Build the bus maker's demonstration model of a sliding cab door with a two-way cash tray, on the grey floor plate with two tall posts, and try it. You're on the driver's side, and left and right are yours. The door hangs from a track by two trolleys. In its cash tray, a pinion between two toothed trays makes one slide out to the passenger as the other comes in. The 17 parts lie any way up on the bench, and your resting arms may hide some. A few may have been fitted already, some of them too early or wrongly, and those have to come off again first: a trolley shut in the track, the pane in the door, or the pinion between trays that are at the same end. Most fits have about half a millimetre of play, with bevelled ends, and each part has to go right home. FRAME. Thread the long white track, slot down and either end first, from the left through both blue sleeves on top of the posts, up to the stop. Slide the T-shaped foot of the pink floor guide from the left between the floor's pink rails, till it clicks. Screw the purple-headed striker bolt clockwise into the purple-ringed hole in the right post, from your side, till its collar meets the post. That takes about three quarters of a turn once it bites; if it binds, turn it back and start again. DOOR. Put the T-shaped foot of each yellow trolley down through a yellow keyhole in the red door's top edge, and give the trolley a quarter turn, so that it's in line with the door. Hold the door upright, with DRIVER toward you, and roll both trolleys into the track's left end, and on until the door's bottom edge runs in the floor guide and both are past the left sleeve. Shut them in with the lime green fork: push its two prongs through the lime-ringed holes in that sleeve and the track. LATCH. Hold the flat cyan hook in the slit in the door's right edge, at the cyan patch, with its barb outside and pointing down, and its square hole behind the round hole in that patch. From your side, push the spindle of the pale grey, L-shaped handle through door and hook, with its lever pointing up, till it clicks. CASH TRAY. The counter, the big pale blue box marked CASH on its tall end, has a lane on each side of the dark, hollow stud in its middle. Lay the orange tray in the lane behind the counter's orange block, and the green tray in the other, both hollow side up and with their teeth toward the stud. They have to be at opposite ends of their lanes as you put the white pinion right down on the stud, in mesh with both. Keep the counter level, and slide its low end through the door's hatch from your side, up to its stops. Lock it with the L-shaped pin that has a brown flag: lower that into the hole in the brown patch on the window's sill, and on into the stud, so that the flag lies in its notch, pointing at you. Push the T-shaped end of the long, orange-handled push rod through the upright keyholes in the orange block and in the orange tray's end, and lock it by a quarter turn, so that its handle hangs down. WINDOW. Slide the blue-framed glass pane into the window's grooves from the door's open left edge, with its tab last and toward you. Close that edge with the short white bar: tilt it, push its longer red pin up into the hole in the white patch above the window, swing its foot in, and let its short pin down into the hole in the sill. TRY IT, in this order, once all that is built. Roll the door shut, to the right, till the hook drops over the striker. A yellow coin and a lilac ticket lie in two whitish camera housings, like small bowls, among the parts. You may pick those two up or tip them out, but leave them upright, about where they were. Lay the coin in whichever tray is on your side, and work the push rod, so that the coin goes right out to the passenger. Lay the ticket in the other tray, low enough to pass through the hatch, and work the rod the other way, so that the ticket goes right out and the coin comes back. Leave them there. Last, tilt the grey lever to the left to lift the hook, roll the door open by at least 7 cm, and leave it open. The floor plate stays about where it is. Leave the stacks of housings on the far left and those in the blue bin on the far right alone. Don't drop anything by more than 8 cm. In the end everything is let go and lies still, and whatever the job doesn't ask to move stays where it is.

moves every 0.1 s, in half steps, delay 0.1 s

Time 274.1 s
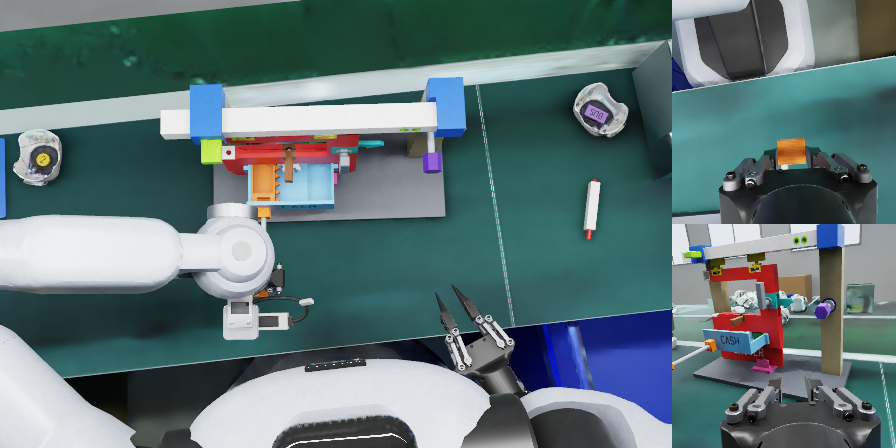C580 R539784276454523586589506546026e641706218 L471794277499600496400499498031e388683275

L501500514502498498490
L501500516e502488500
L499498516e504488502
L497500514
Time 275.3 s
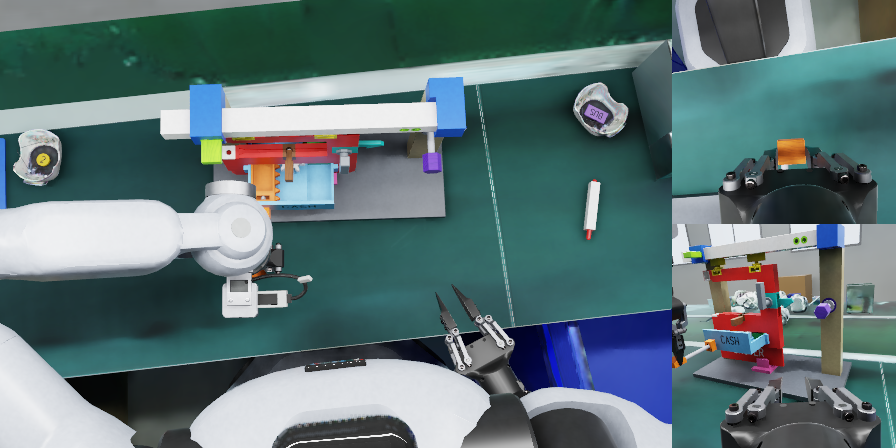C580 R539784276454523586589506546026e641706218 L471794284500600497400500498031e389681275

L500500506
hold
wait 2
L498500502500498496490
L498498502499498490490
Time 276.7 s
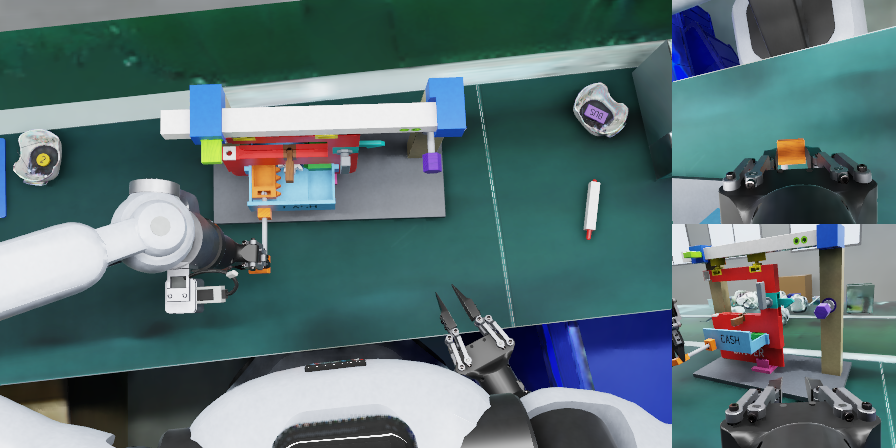C580 R539784276454523586589506546026e641706218 L472794285537593498407537499031e371687248

L498506498500500468490
L498506496498500466490
L498504498498498466490
L496504498498498468490
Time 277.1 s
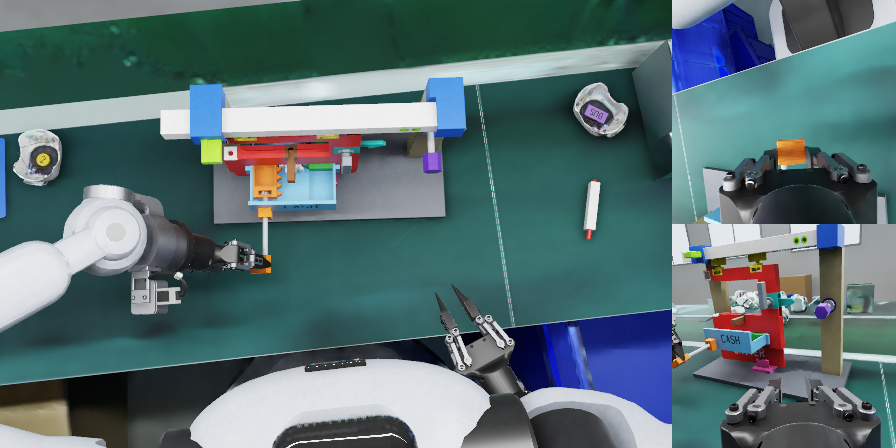C580 R539784276454523586589506546026e641706218 L473794285556583498417556500031e367690237

L496506498498498468490
L496506498498498468490
L496506498498500468490
L496506500500500468490
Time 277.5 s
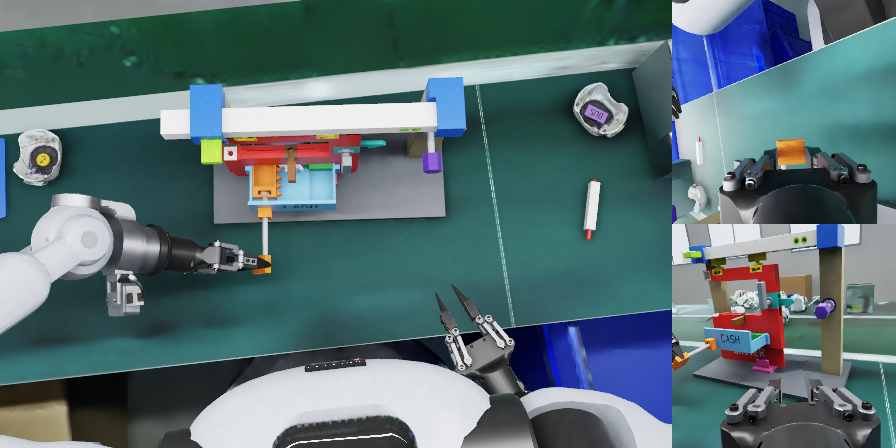C580 R539784276454523586589506546026e641706218 L473794285574567498433574501031e366693231

L498506500498498468490
L498506498498498468490
L498508498500500468490
L498508500500500468490
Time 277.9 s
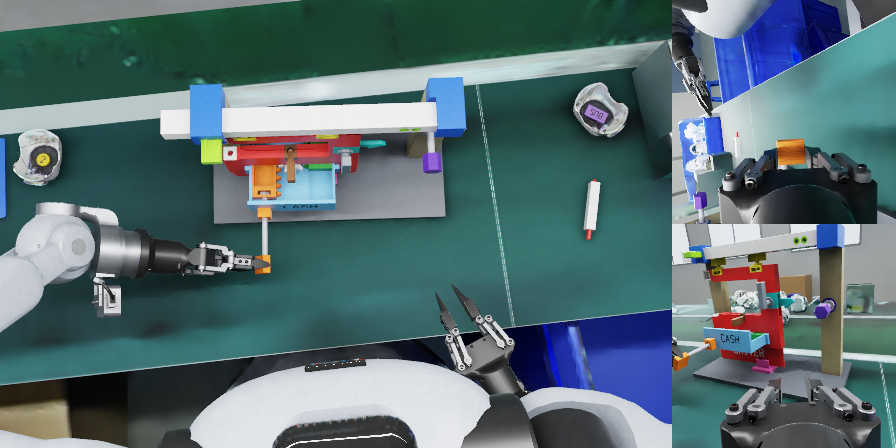C580 R539784276454523586589506546026e641706218 L474793285588547498453588501030e367697234

L498508500498500468490e515526547
L498506500498500468490e518532551
L496508498500500468490
L496508498500500468490
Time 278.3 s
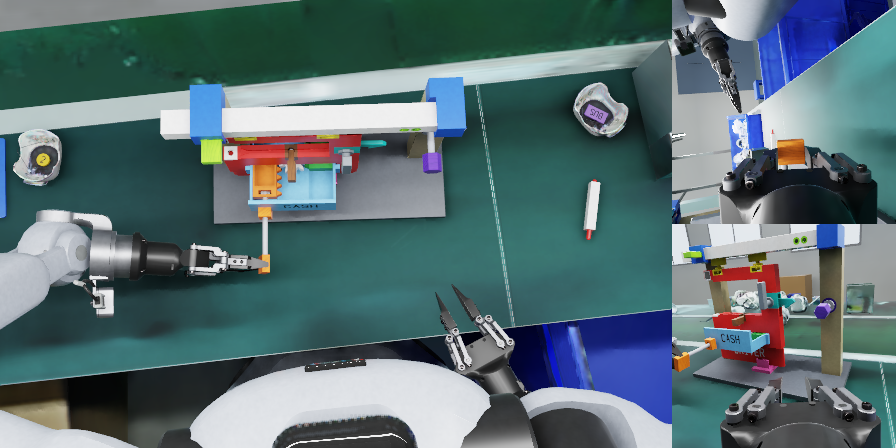C580 R539784276454523586589506546026e641706218 L474793285598521497479598502030e370704244

L498508498500500472490
L498508500500500476490
L498506500499500482490
L498506500499500488490
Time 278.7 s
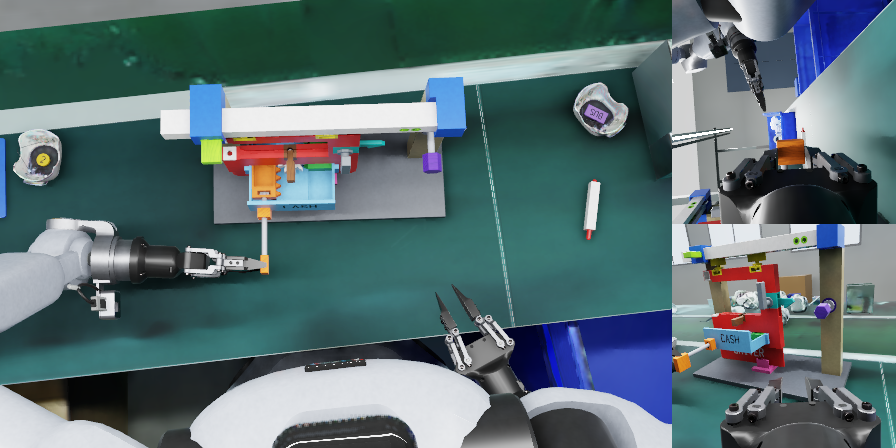C580 R539784276454523586589506546026e641706218 L475794285600503497497600502030e374712250

L498504500
L498504500
hold
hold
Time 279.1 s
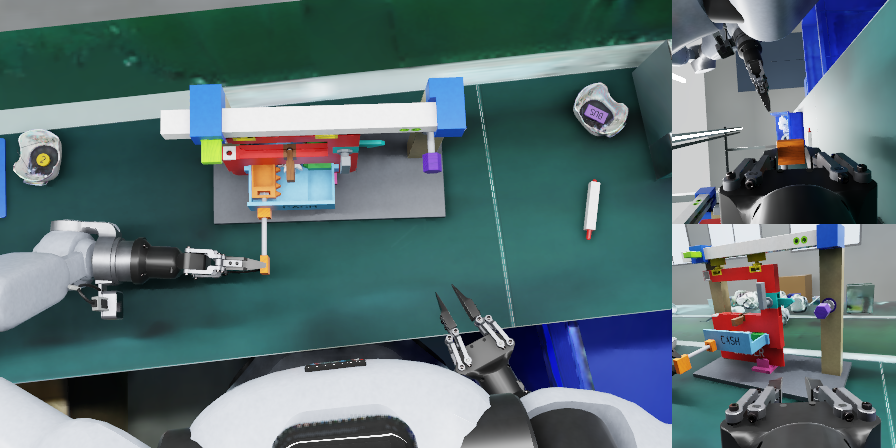C580 R539784276454523586589506546026e641706218 L474794285600500497500600502030e376715251

hold
L498500494
L499500490
L501500486
L501500488
L501500492
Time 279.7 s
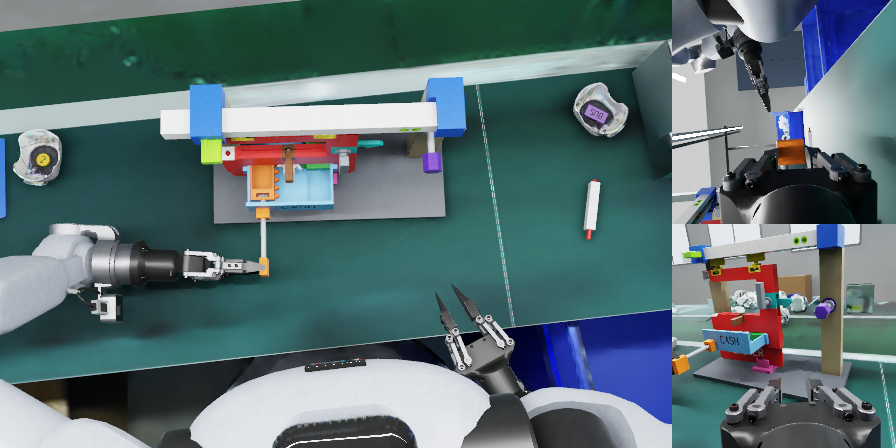C580 R539784276454523586589506546026e641706218 L474794284600500497500600502030e375715251

L500500494
L500500494
L500500494
hold
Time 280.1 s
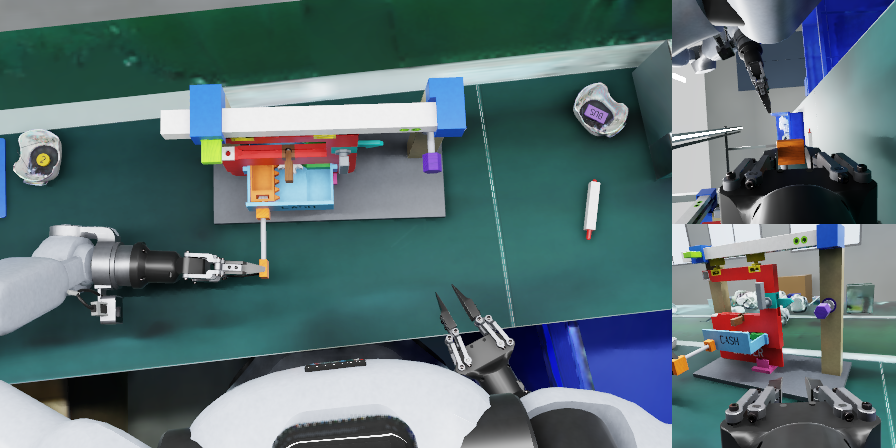C580 R539784276454523586589506546026e641706218 L474794283600500497500600502030e375715250

hold
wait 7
L500500500500500500521
L500500500500500500521
L500500502500500500518
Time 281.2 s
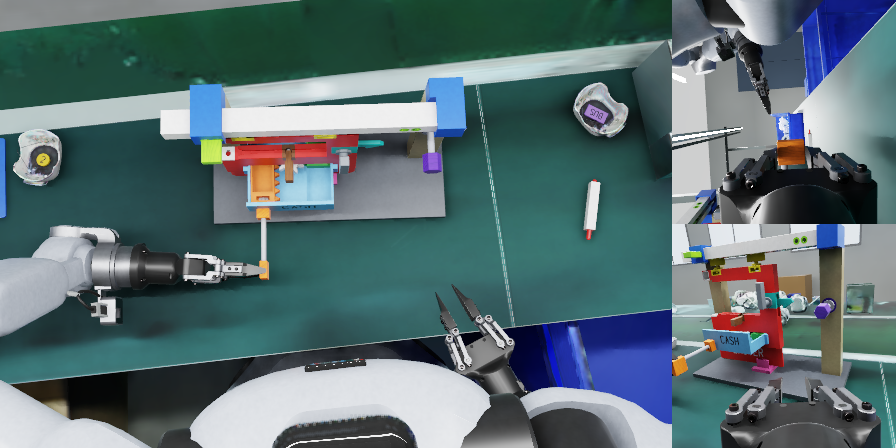C580 R539784276454523586589506546026e641706218 L474794283600500497500600502045e375715250

L500500502502500500506
hold
hold
hold
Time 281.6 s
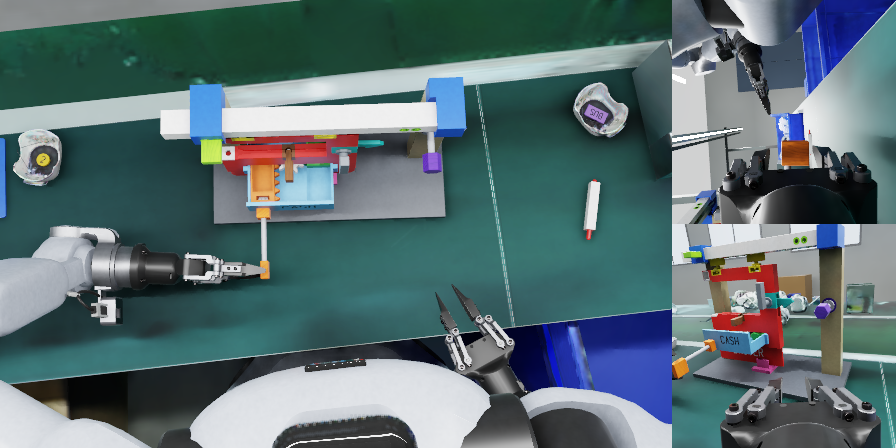C580 R539784276454523586589506546026e641706218 L474794283600500497500600502050e375715250

L486502501
L474504502
L456508503498496500500
L444510502496494500500
L442510502490484501500
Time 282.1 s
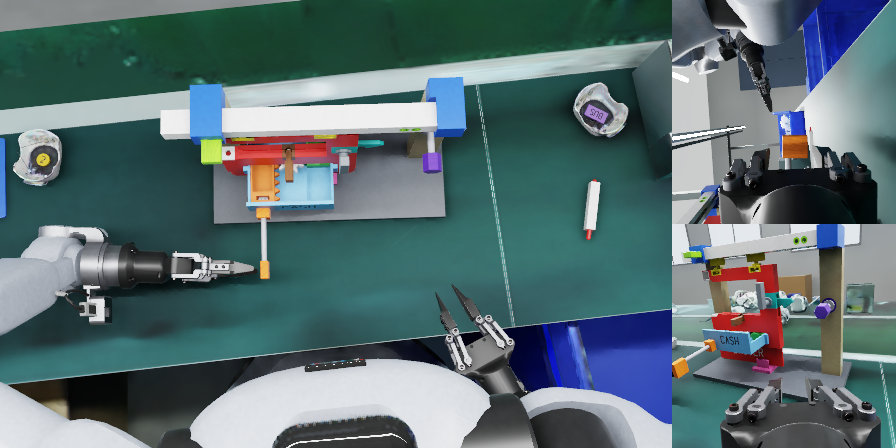C580 R539784276454523586589506546026e641706218 L467794283600499499501600502050e374714247

L448508504486474501500e478498444
L454506503480462499487e473494424
L459502507476452496487
L462502505474448494490
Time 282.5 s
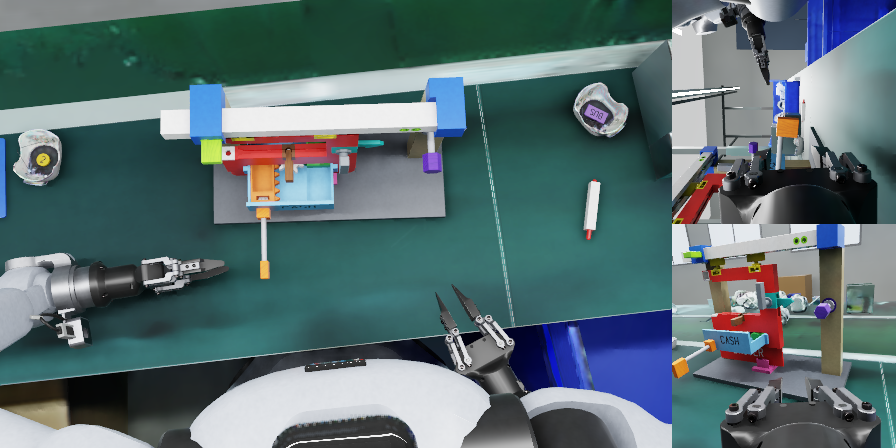C580 R539784276454523586589506546026e641706218 L456796286597501525502599489040e370712236

L462502503474448494500
L460502501474450494500
L456502501472450494500
L450504503470450494500e488470441
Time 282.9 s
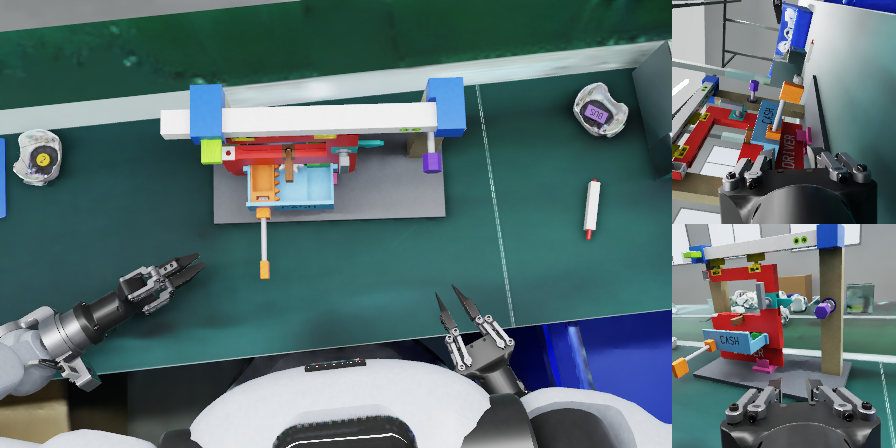C580 R539784276454523586589506546026e641706218 L448797288583505555511596475037e367708226

L448504502470450494500e492470445
L439502508472450492500
L439502508471452490500
L431504509469452490500
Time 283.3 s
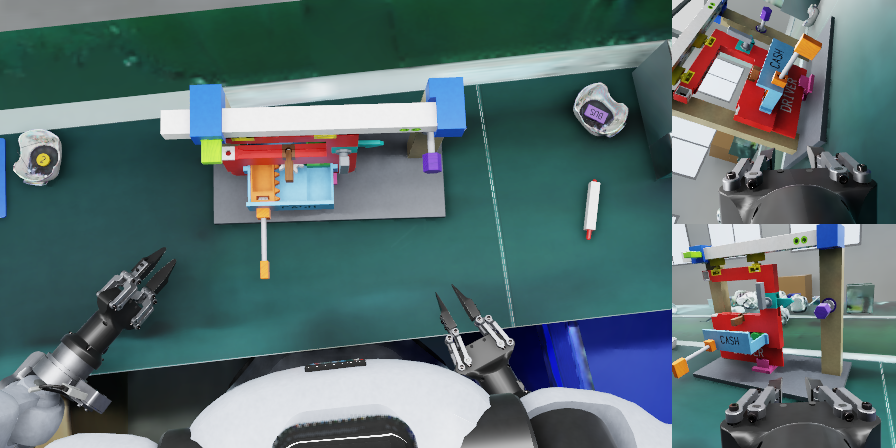C580 R539784276454523586589506546026e641706218 L433799291555518582529588461037e365700215

L425504509469454490500
L419506510469454488500
L415502516471454486500
L412500520473454484500
